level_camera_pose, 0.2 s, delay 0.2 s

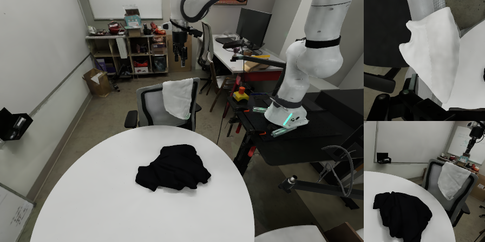R -9 307 852, 1 100 0, 40 0 -92, 88. Camera 694, 1 65 76, 100 -1 0
R498577463501600500540500408088

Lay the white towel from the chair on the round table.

R497590463500600500540500408088
